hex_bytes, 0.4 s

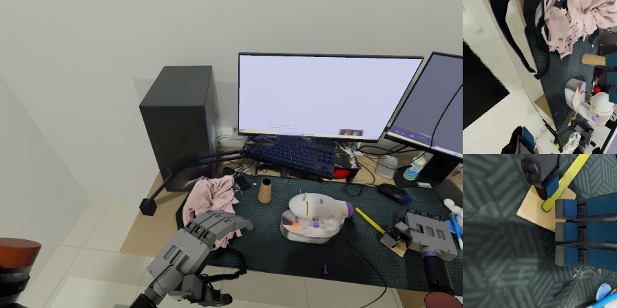R 554 735 377, 1 100 0, -87 1 -50, 7, tips -98 -73 130, -83 -87 117, -58 -102 112, -34 -119 109. L -22 589 216, 42 91 0, 10 -5 99, 145, tips -105 36 147, -158 206 126, -127 222 126, -95 235 127. Base. Camera 744, -1 66 75, 100 1 0

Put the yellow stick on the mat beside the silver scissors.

77A7EE8007F67FD79DF0D80080080080080080080080080080080080080080080080080080000E800800800800800800800800800800800800800800800
